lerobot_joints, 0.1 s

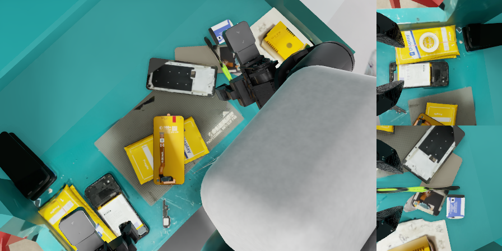R joints 14 -1 5 -118 -37 74 -39, 310 -161 45, 34 -3 -94, -9 -100 0, 58. L joints 45 47 -3 -137 74 41 51, 178 254 101, 35 0 -94, 0 -100 0, 59. Camera 136 86 1154, 13 -9 -99, -56 -83 0
{"right_j1.pos": 14.5, "right_j2.pos": -1.1, "right_j3.pos": 5.4, "right_j4.pos": -117.5, "right_j5.pos": -36.8, "right_j6.pos": 73.7, "right_j7.pos": -38.8, "right_grip.pos": 63, "left_j1.pos": 45.4, "left_j2.pos": 46.8, "left_j3.pos": -3.3, "left_j4.pos": -137.2, "left_j5.pos": 74.2, "left_j6.pos": 41.4, "left_j7.pos": 51.2, "left_grip.pos": 64}

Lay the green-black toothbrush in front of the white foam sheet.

{"right_j1.pos": 14.4, "right_j2.pos": -1.1, "right_j3.pos": 5.4, "right_j4.pos": -117.5, "right_j5.pos": -36.8, "right_j6.pos": 73.7, "right_j7.pos": -38.8, "right_grip.pos": 59, "left_j1.pos": 45.5, "left_j2.pos": 46.8, "left_j3.pos": -3.1, "left_j4.pos": -137.2, "left_j5.pos": 74.2, "left_j6.pos": 41.4, "left_j7.pos": 51.2, "left_grip.pos": 65}
